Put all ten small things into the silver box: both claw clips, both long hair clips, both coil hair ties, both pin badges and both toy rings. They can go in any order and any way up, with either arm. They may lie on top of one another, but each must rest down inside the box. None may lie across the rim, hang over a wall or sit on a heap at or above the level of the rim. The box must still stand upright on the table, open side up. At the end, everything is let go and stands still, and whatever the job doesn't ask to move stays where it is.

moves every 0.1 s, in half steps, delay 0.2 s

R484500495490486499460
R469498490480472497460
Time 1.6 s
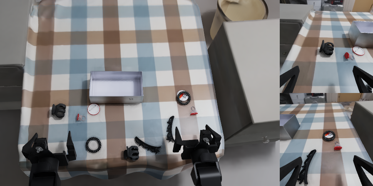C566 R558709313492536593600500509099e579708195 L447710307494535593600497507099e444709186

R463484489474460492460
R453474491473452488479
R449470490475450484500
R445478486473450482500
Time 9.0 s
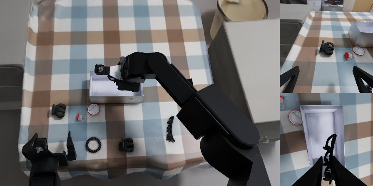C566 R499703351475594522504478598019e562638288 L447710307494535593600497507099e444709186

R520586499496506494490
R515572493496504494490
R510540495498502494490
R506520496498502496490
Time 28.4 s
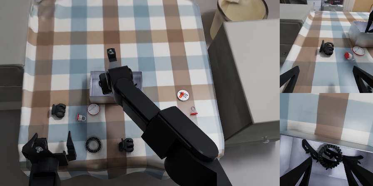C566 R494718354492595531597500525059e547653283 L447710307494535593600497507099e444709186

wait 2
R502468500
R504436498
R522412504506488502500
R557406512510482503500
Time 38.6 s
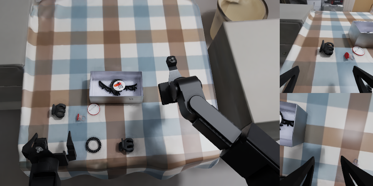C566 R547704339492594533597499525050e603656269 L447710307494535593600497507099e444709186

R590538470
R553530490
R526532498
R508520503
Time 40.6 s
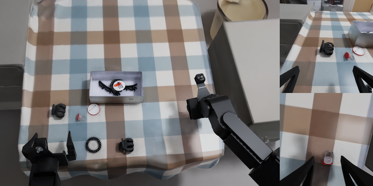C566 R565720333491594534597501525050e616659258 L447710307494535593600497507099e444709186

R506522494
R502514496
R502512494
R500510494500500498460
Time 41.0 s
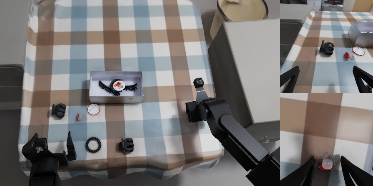C566 R566724334491594534597501524050e616661257 L447710307494535593600497507099e444709186

R502510494500500496460
R500510494500498498464
R498508494500498498480
R500490494498500498481
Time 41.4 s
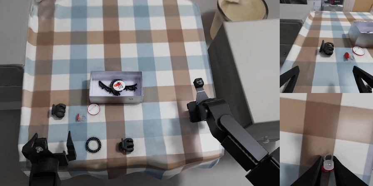C566 R566724334491593534597501524020e615661257 L447710307494535593600497507099e444709186

R500472494498498498481
R500440498
R500408504
R507420513508500501490
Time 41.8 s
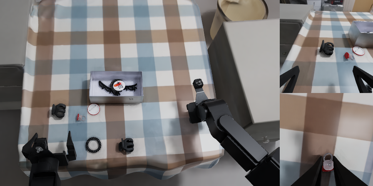C566 R564722331492595530597501524020e616661257 L447710307494535593600497507099e444709186

R513458511508500501490e512490495
R512488503
R510494501
R506490502
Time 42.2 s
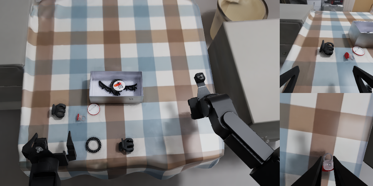C566 R564714332491594532597500525020e617658258 L447710307494535593600497507099e444709186

R506488504
R506490504
R508492505
R508494503
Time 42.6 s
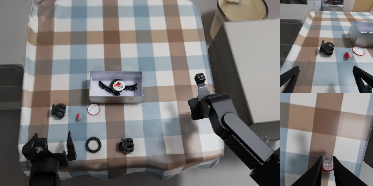C566 R564714332491594533597501525020e617658257 L447710307494535593600497507099e444709186

R506496500
hold
hold
hold
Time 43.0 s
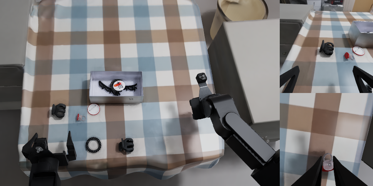C566 R565713332491594533597500525020e617658257 L447710307494535593600497507099e444709186

hold
R469492510498500498490
R439484518
R391470533498498502490
R357474532492496501490
R359476534492496499490
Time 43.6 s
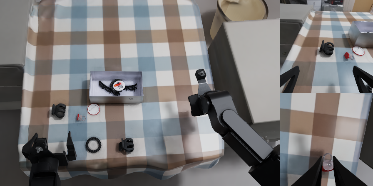C566 R558708335493594533597499523020e612657262 L447710307494535593600497507099e444709186

R369474537494498500483
R375480535492500497483
R375488535490500497483e379462564
R369496535492500497490e368458559
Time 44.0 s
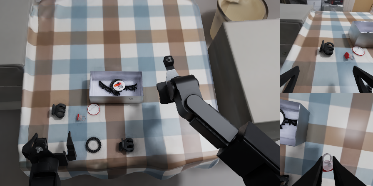C566 R530702342492596527597501525018e589654277 L447710307494535593600497507099e444709186

R373498535492502495490
R386520530490502495490
R396540525490502497490
R437566516490504497490
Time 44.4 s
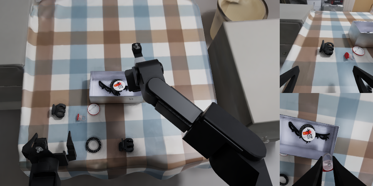C566 R508700349493597525597500526018e569649284 L447710307494535593600497507099e444709186

R467582510492506495490
R494574502494506496490
R505566492492506497490
R499542488494502500490
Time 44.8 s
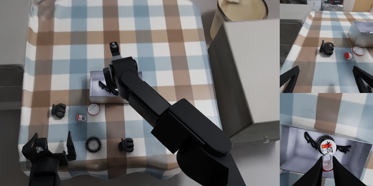C566 R500712353495597524597499525018e553649285 L447710307494535593600497507099e444709186

R489520487
R481508491
R481508491
R483508489496498502514
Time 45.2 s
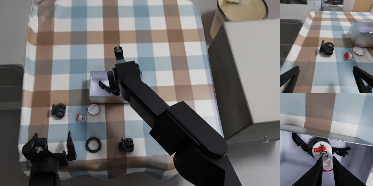C566 R501715353496597523597499524018e551650284 L447710307494535593600497507099e444709186

R485506491496498502512
R490506493498500500510
R494504496
R498504498
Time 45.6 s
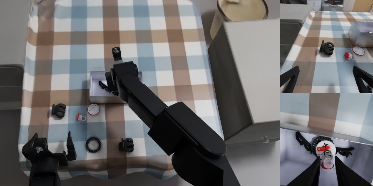C566 R499715352495598521597500524028e550650284 L447710307494535593600497507099e444709186

hold
hold
hold
hold
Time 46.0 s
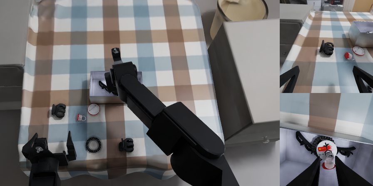C566 R499716351495598521597500524028e550650284 L447710307494535593600497507099e444709186

R498468498 L501498508492514499474
R498436498 L503496516484530499474
R506416504506496502500 L488482529481542507486
R529412514510498503500 L483478539477550508500
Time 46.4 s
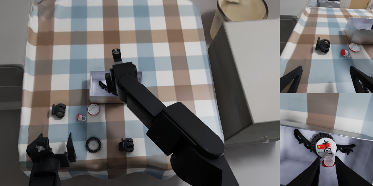C566 R497714348496598517597500523028e552649285 L450712307506542591600494496072e438707189

R580446502510500501500 L481486539475552512500
R609476487510500501500 L485492539475552514500
R630492475510498501500 L489496537475552514500
R635500465510498501500e651510468 L487498539477552518500
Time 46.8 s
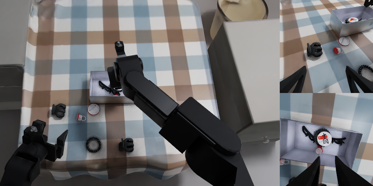C566 R507702348494597522597501524028e566648285 L450708312536557573591496458073e418699203

R629492463512498501500e643500462 L485500539476552522500
R629486463510496501500 L483500539476550522500
R609490467508496503500 L483500539480550525500
R596496469506498502500 L483502537482550527500
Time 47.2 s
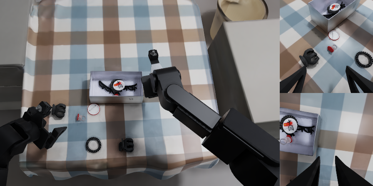C566 R533702342494596527597499524028e591650278 L450706317552573545567498425073e406684223

R566488478506500502500 L484500535482550527500
R549486485 L483498539486548527500
R524488494 L487498537488546527500
R514490497e518482495 L500502534490546525500e541408603
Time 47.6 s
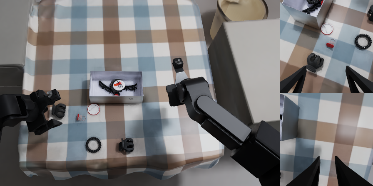C566 R547703338494596529597499524028e605650272 L448705323548586518532502405073e405668245

R508492499e514480499 L500512528492538524500e546430581
R514488503 L492512524495528520500
R514484505 L501520514498514506500
R514488503 L497520508500508506500
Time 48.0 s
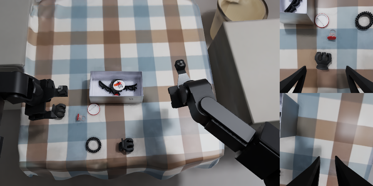C566 R547703337492596529597500525028e607649271 L448707328537593502503501400073e410654260

R512490503 L500514504
R504492502 L508502503e503484510
R500494502 L508496505e501484508
L496496504
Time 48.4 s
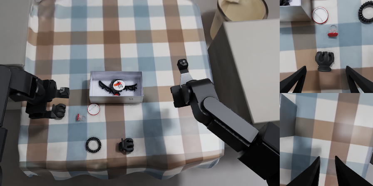C566 R549702337493595529597500524028e607648271 L448710329535594500500500400073e412650264

L496492506
L496494504
L498494504
hold
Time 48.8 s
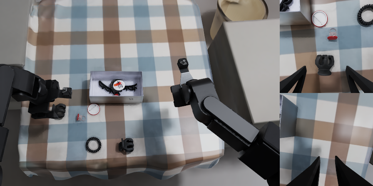C566 R549702337493595530597500524028e608648271 L448710329534594500499500400073e413649264

hold
hold
hold
hold
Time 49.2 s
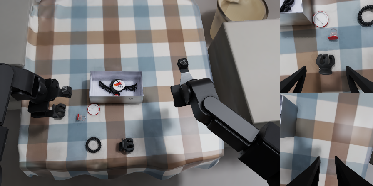C566 R549702337493595530597500524028e608648271 L448710329534594500499501400073e413649265

L496530502498498500500
L494562502498496500500
L494570496498498506500
L503562492498500506500
L511540493e515494511
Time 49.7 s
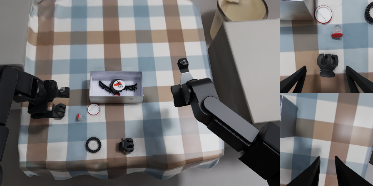C566 R549702337493595530597500524028e608648271 L446717331534594502502501400073e414648266

L509530489e511490511
L499516490496504504460
L500500502500502502460
L502496504502500502460
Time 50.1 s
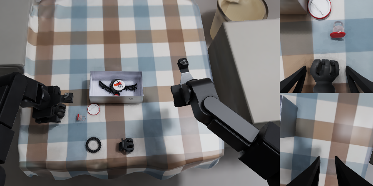C566 R549702337493595530597500524028e608648271 L447723329535594500502499400060e416647267

L504502500500500500460
L510484499500502496460
L504466498500502500460
L510434503
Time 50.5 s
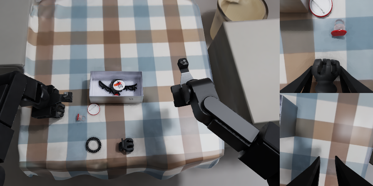C566 R549702337493595530597500524028e608648271 L446721329532595499502499400047e414646267

L508414507e470472492
L507438509506502496490e480472497
L490478505506504506490
L500504496
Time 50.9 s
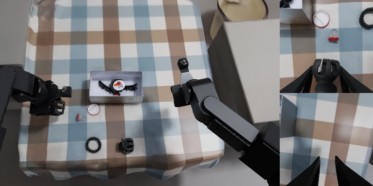C566 R549702337493595530597500524028e608648271 L448709330535593501503500400047e412644266

L504506494
L504506494
L504506494
L504506494
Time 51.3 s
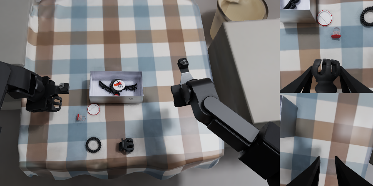C566 R549702337493595530597500524028e608648271 L447708330535594502503501400047e411642266

L500508494
L500508494
L498506496
L498504498
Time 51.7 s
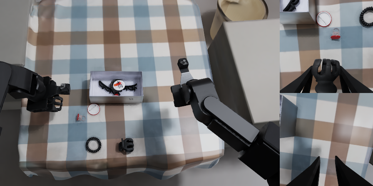C566 R549702337493595530597500524028e608648271 L448708330535594501502501400047e411642266

hold
hold
hold
L517488509498482502490
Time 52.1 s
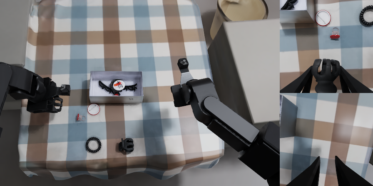C566 R549702337493595530597500524028e608648271 L447709330534594501502501400047e411643265

L535476518498462504490
L554466528500450504490
L574454527500444500490
L580454530502444504490
L590460528502444500490
